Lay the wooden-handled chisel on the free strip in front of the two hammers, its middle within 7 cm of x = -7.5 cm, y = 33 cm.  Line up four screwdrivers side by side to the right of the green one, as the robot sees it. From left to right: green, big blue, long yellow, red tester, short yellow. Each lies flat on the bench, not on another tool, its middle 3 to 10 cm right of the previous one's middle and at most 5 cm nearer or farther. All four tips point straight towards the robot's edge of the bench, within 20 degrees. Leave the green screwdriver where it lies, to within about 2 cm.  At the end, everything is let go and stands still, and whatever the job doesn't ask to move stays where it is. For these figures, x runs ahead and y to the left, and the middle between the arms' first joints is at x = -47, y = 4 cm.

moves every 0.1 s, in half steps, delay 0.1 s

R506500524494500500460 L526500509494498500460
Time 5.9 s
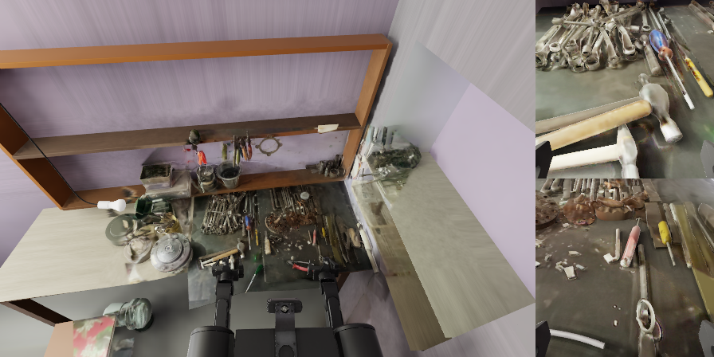C546 R567797397497538592600500503099e581791278 L455793395500535594600500501099e446792275

R513498548489500499460 L556500518489498499460
R517490570486500499460 L582492526488500495471
R521490572483500499473 L587490529485500495492
R527498567479500497489 L581496528482498497500
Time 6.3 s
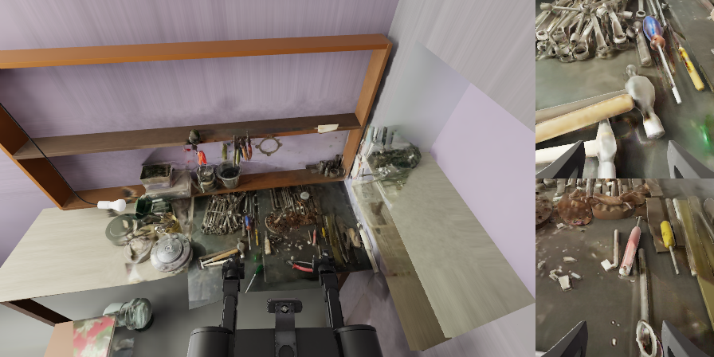C546 R567796405497547588600500503045e581791288 L463794397497544590600501503055e452793280

R529500565476500497500 L581498528480498496500e533500564
R527498567476500497500 L583498528479498494500e528496571
R526498568476500497500 L582496529479500500500
R526500568475500498500 L578496527477498499500
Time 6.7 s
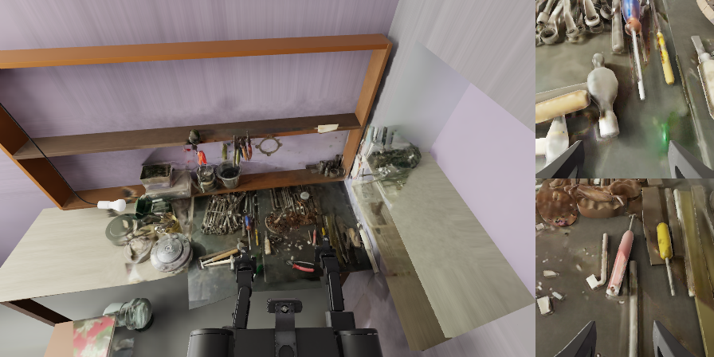C546 R571796417497561579600500503037e583788305 L475795401494558581600501507056e459793292

R526502568476500500500 L589498525476500494500e538486576
R529504565477500499500 L585496526480498496500e522484579
R529510563477500499500 L580496530482502500500
R520512538486500496500e513474548 L547500520489502502500e510486550
